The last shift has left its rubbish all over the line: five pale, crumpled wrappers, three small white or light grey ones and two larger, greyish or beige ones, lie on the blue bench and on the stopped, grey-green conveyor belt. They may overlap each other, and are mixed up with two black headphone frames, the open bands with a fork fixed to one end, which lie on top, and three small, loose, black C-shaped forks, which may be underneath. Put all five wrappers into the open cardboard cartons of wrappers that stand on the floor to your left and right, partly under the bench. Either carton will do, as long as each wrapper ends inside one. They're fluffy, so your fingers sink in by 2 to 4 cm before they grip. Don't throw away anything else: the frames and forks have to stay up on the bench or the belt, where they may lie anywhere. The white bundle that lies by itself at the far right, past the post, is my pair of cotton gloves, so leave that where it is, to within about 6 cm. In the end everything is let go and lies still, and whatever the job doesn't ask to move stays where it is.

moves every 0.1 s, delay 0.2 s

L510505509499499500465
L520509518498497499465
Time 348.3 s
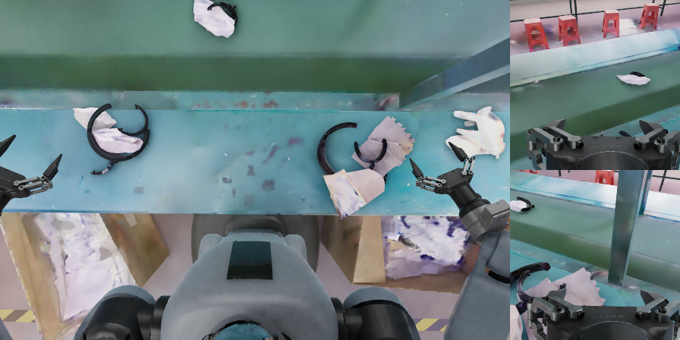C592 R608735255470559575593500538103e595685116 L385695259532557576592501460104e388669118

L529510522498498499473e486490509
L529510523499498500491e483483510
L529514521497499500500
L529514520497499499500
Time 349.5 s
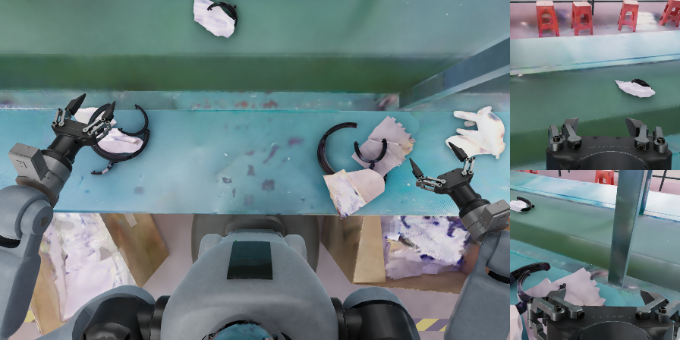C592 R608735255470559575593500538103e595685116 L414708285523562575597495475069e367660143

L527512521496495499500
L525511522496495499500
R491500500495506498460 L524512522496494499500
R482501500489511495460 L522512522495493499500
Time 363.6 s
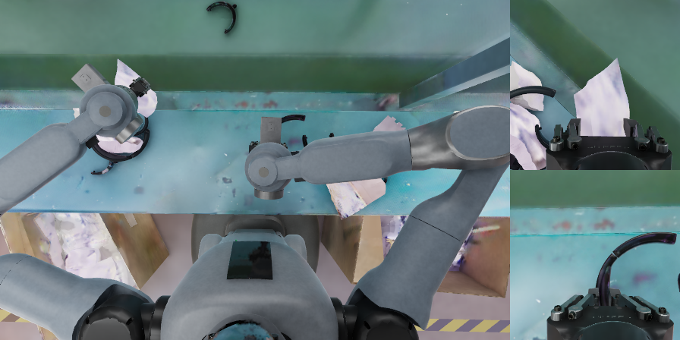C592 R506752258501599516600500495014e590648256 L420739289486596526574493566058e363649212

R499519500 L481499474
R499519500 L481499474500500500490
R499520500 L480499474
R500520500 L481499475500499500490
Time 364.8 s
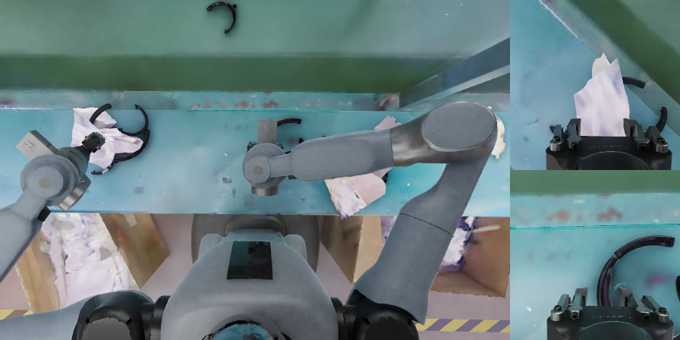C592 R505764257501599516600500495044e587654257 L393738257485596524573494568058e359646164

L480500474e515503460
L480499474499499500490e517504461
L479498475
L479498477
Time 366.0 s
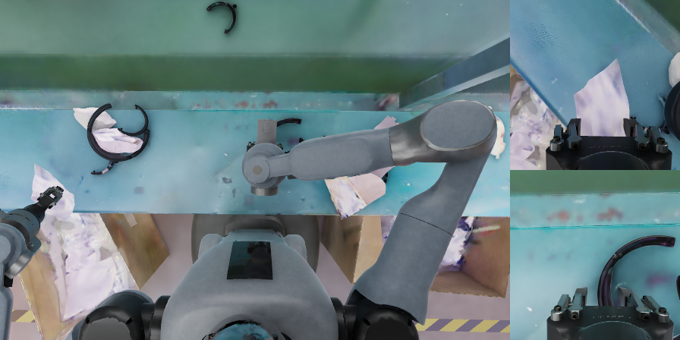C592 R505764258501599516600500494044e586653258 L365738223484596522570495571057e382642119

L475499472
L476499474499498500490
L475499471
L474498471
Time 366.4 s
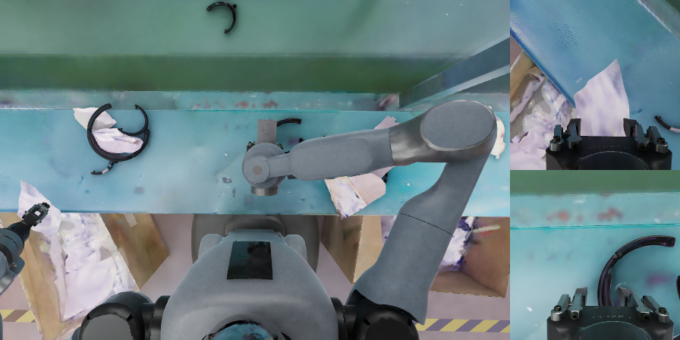C592 R505764258501599516600500494044e586653258 L357738214484596521570496572057e389636114

L474500470499498501490
L474501470
L477502471499498501490
L476505471
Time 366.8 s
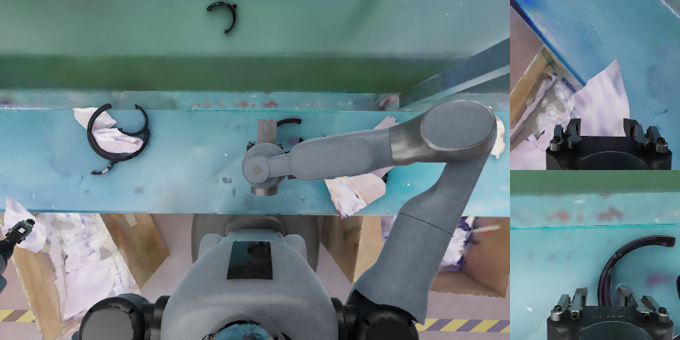C592 R505764258501599516600500494044e586653258 L347738203483596521569497573057e393624113

L477508472499499500490
L476509471498498500490
L477512472
L478516474499498500490
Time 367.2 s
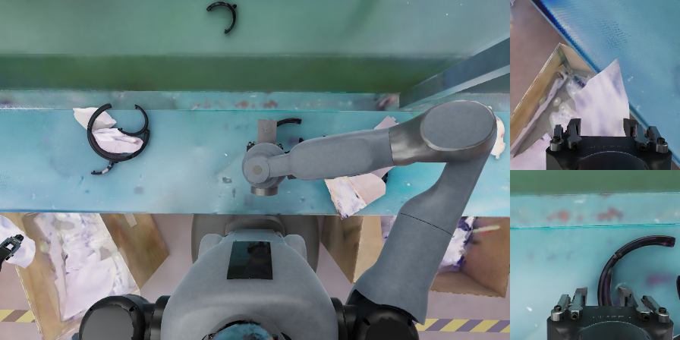C592 R505764258501599516600500494044e586653258 L337741191482597519567498574057e395621113

L479517477
L480521481499498501490
L482526482
L485527484500498500490e491518501
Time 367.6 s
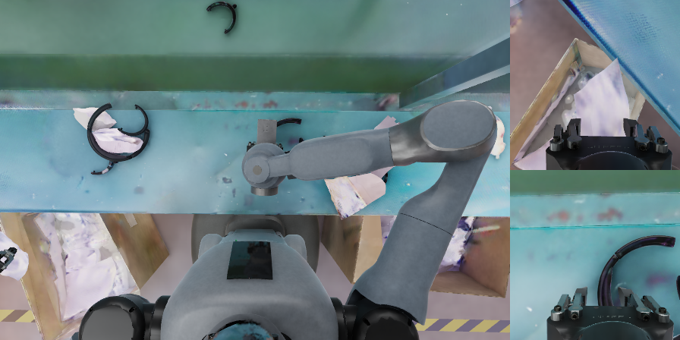C592 R505764258501599516600500494044e586653258 L329747182481597517566500575057e394623113

L486529486e490519502
L488532491499498500490
L490532492
L491532494
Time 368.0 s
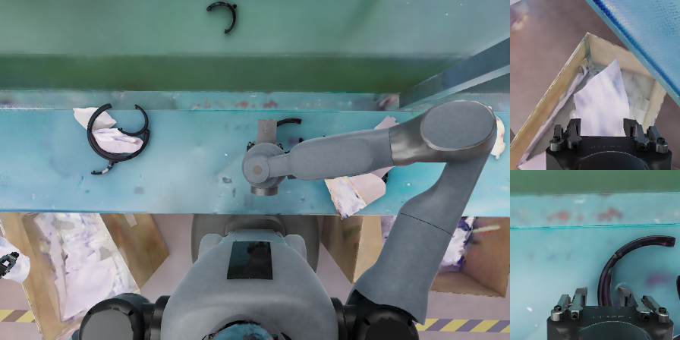C592 R505764258501599516600500494044e586653258 L324759177481597516564500576057e389629115

L493535495500499501490
L495534498500499500490
L496534499499498500490
L495534501e482517516
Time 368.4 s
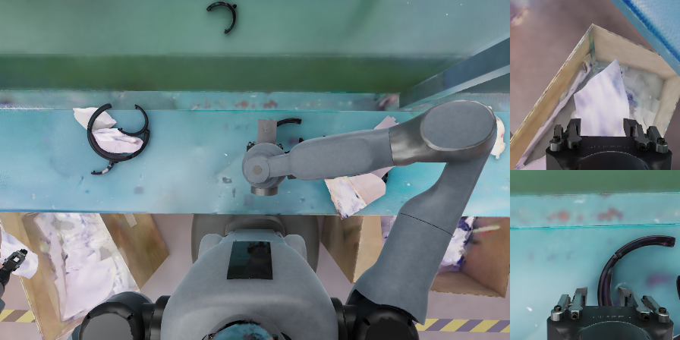C592 R505764258501599516600500494044e586653258 L321773175480597515564501577057e384637118

L497534502e482514518
L497534500
L497535500499499500490
L497534501
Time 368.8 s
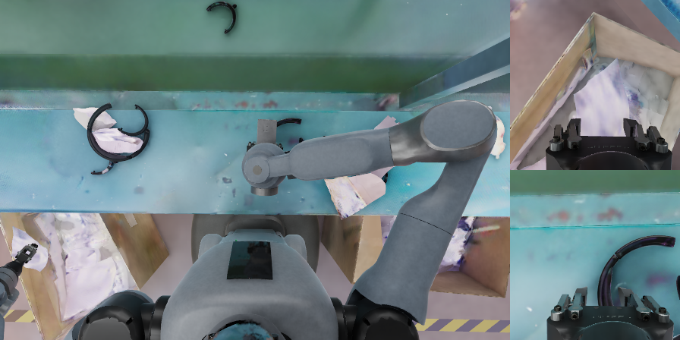C592 R505764258501599516600500494044e586653258 L320789175480597514563502578057e377646125

L496533502499498501490
L496535501e490525516
L497534503e491525516
L496533502
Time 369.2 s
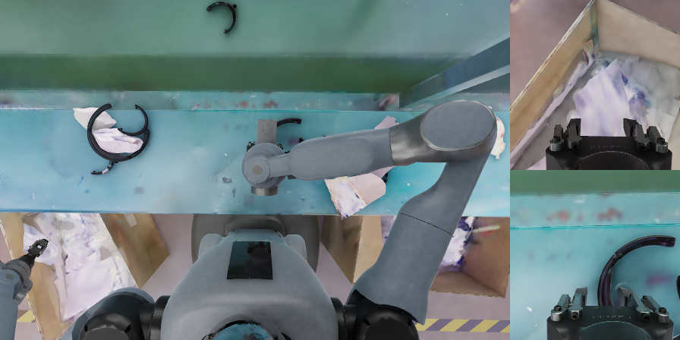C592 R505764258501599516600500494044e586653258 L320802176479597512561503579057e374655129

L496535501499499500490
L496534502
L495533503
L496535502500498501490
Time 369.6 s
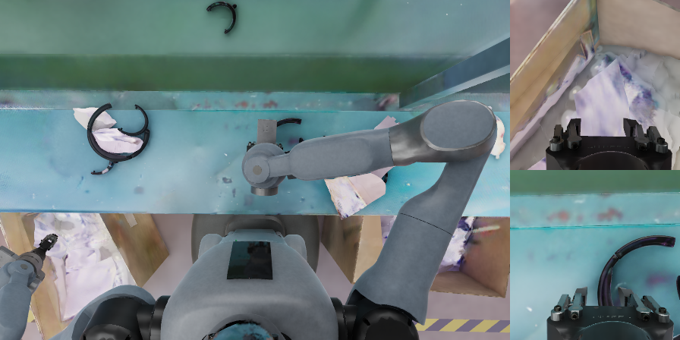C592 R505764258501599516600500494044e586653258 L320816177479597511561504579057e372667135

L496534501
L496534502
L495534502499499500490
L496531501
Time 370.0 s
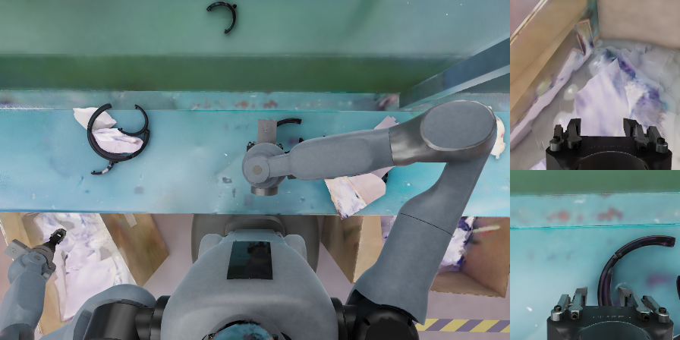C592 R505764258501599516600500494044e586653258 L319832178479597511560504580057e375682141

L496519501
L496515499500498501490
L497516499
L499516501
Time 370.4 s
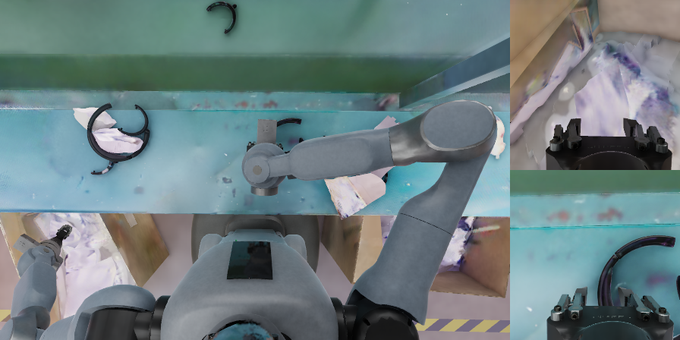C592 R505764258501599516600500494044e586653258 L318841179478597510559505581057e378692146

L497513500
L497510500
L499508499
L499506499
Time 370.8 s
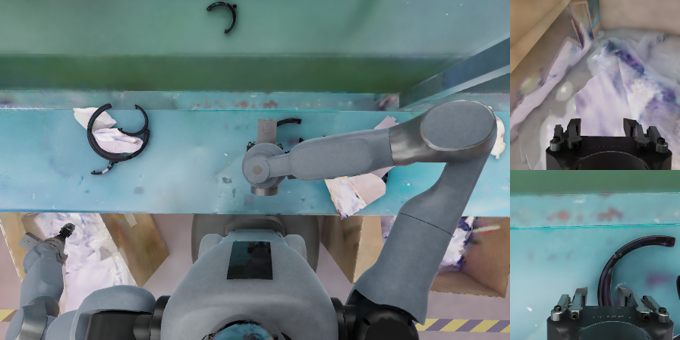C592 R505764258501599516600500494044e586653258 L318847179478597510558505581057e381698150

L499506501
L499505501
L500505500499499500490
L500506500
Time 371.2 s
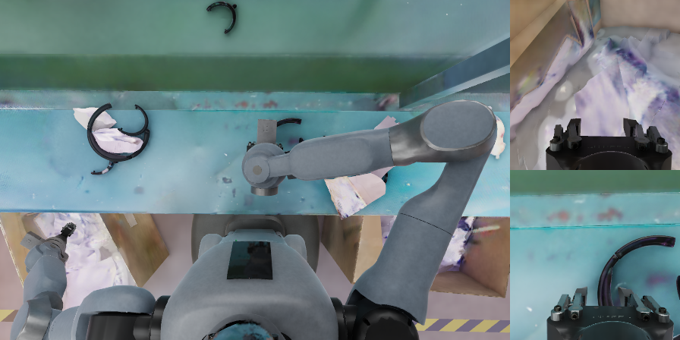C592 R505764258501599516600500494044e586653258 L318850179478597510558505581057e382701152

L501505500
L501503499500500499540
L501501499500500499540
L501500500500500500535
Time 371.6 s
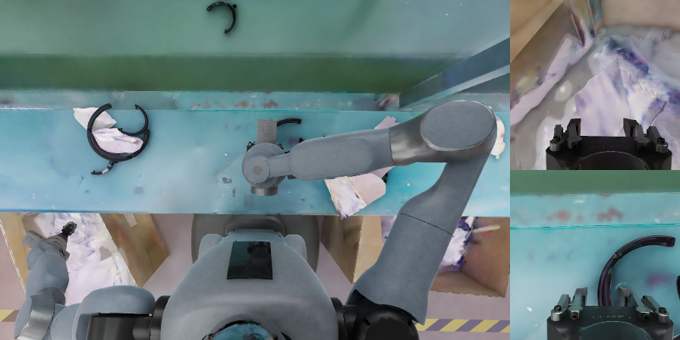C592 R505764258501599516600500494044e586653258 L318851179478597509558506582059e383703154

L500500501500500500516
L500500501
hold
hold
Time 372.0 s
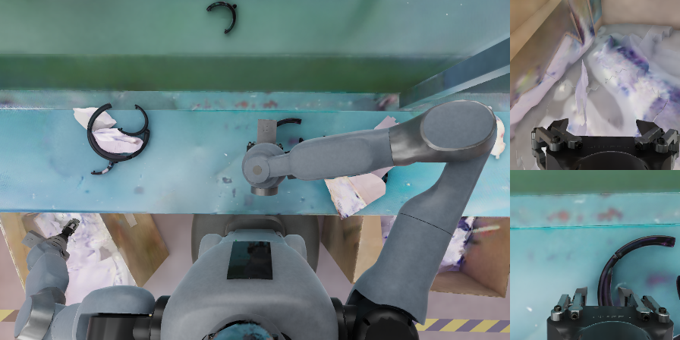C592 R505764258501599516600500494044e586653258 L318851179478597509558506581096e383703155

hold
hold
hold
hold
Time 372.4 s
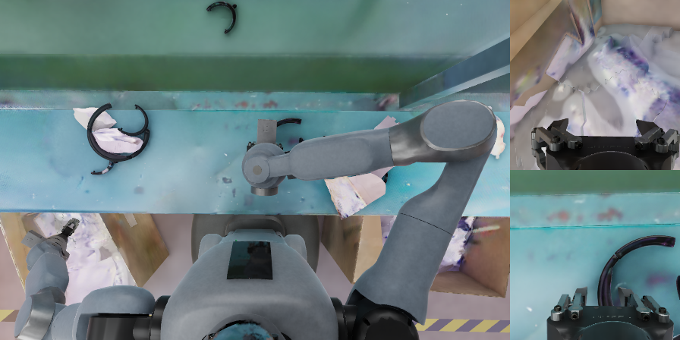C592 R505764258501599516600500494044e586653258 L318851179478597509558506582096e382702153

hold
R502490498500498500500 L501483499501501501500
R504479496500497500500 L501465498503501501500
R505469493500496501500 L501451498504502502500
R504466492500494501500 L505447502504503502500
R506465491500492500500 L509446501504503501500
R507466491500491500500 L508445501504503501500
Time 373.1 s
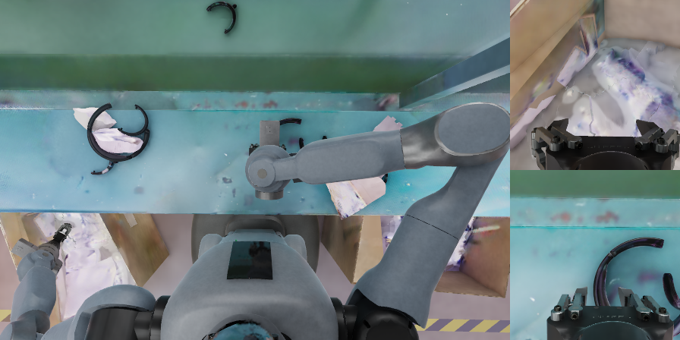C592 R507755256500599516600500499044e590648256 L317836177475596513558504582096e378688142

R507475493500491501500e520490488 L506453500503503501500e500457476
R507483495500491501500e519495488 L506461500503502500500e505467480
R508486494499491501500 L505464499503501500500
R504490497500495501500 L503478500
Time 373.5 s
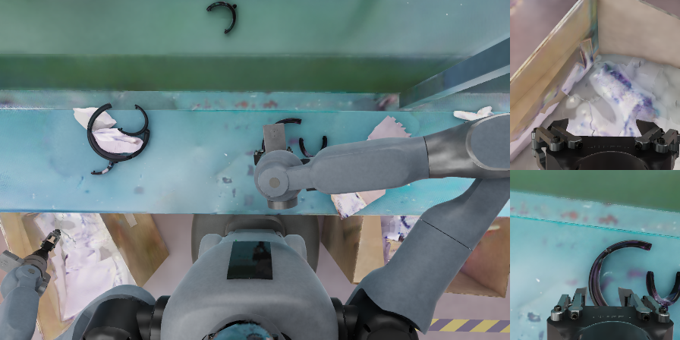C592 R510744253498599515599500512044e596641253 L318815177474595519560500580096e375668131

R504494498500495500540 L503478501502501501500
R506495496500492500540 L503470500
R508494497500491501540 L502464497502501501500
R505497497500494500528 L502478500
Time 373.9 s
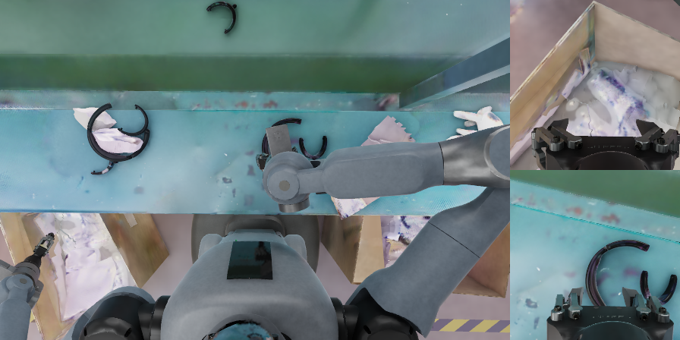C592 R512740251496599514598501522065e601639249 L319804176474594522561499579096e376658127

R505497498500495500516 L503478499502501501500
R506497497500492500507 L503469500503501501500
R508496497500491500500 L502464498502501501500
R505497497500494500500 L502478500e514489487
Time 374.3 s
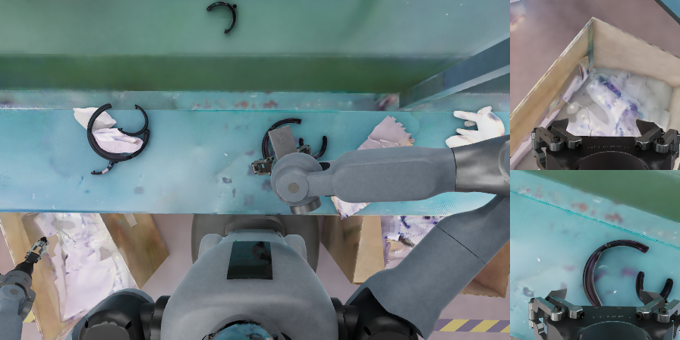C592 R514739250494599513595501531102e605637246 L319792176473593525562497578096e379648122

R504498498500494501500 L503478502502501501500e517493484
R506498497499492501500 L503469502503500501500
R508498497499491500500e509491490 L504464501503501501500
R504498498500494500500e504491495 L503477502e519496485
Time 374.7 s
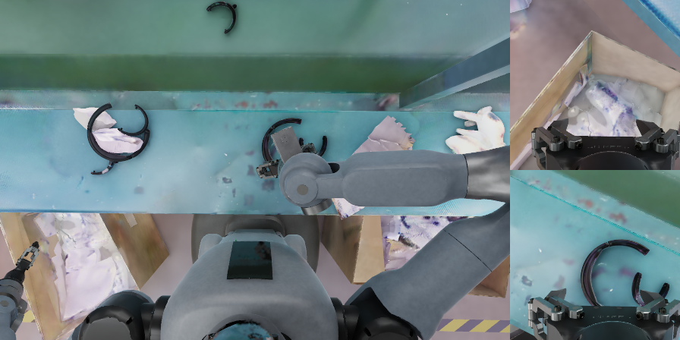C592 R516738249492599512591502542103e608636243 L320780175472592528563496578096e385642116

R505498499500495500500 L506479503e522501484
R506499498500492500500 L506470508502500501500
R508499498500491500500 L506464509503502501500
R505499497500495500500 L506479504
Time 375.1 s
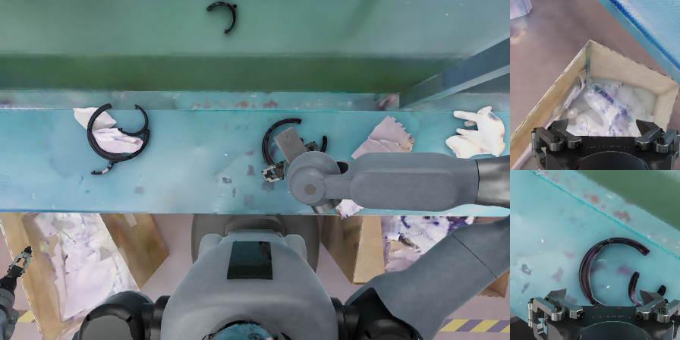C592 R518737249491599511586503551103e611634239 L321769175471591530563494577096e393638110

R505499498500494500500e503487493 L507480506e517499490
R507500497500489501500e505483490 L512473511501501500500e522498488
R508499498500491500500 L508475512
R509499497499491500500 L512478513501501500460
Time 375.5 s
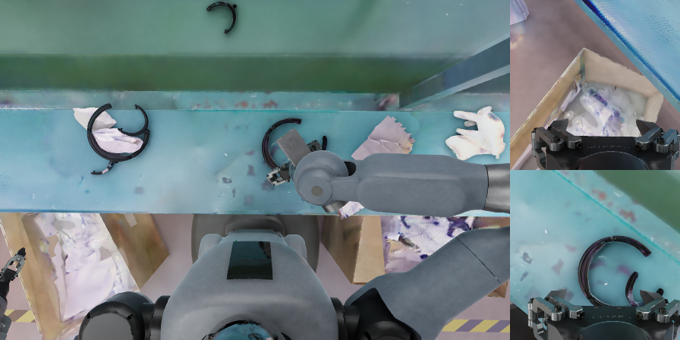C592 R520737248489599509580504561103e614631236 L324758177472590532564493576096e399633107

R509500497500487500500 L514476514500501500460
R511500496500487500500e491454492 L517475519500502500460
R512499496499486500500e484445493 L520477522499502499477e509495497
R514499499500486499500 L521481523499502499489e506498497
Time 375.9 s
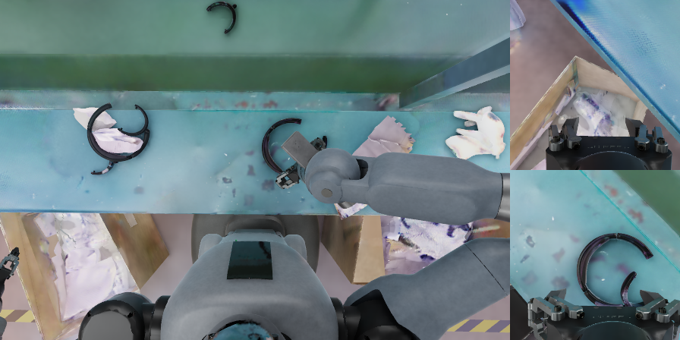C592 R523737246486599506568505573103e616625232 L329748182472590534565492575062e404630105

R514500499500487499500 L521483526
R513500498500487500500e491473491 L523487526499501499500
R514500498500487500500e493477490 L523489526498502498500
R514499498500487500500 L524491528498502498500
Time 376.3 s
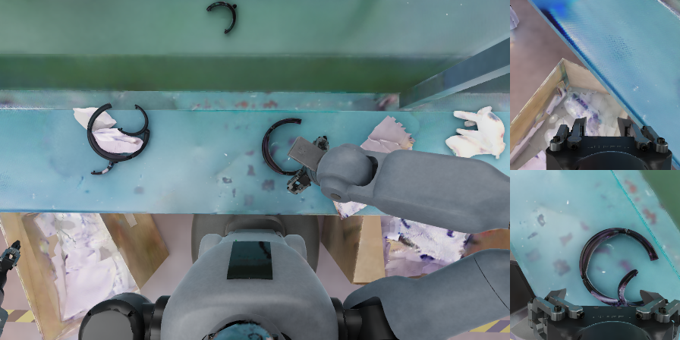C592 R527737244485599502551506586103e611609228 L337740191473591533566493575045e406628104

R513500498499486500500 L523493527498501499500
R513500497499487500500e493483492 L525496528498502499500
R514500498500487500500e487475493 L524497528497502498500
R516499498500486499500 L524498528497502498500
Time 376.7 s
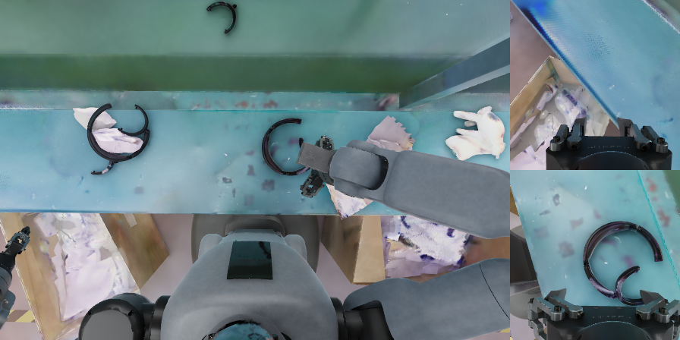C592 R533737242484599497530508595103e610602224 L348737203476592530567494574045e401627107

R516500497499487500500 L523499528498502499500e478514511
R516500497500487501500e486479493 L524500527497501498500e478519511
R517500496500487500500e482476494 L524499530498501498500
R521500495500487499500 L523498530498502499500
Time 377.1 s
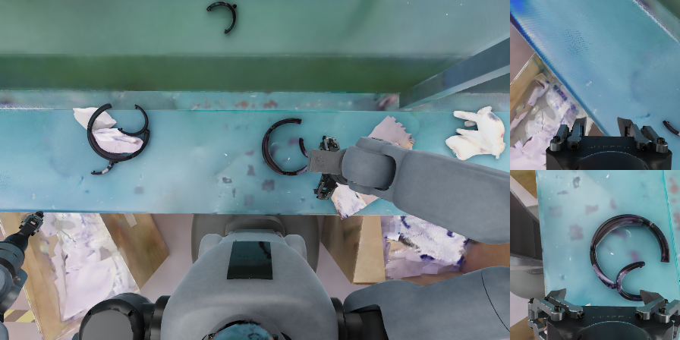C592 R538737241483598493509508599103e607595221 L358737213479594525567496574045e392630113

R521500495499487500500 L524499527498502498500
R522500495499487500500 L523500527498502498500e473522521
R522500495500488500500 L522500526497501499500e473527524
R523500494500489501500 L524499529498501498500
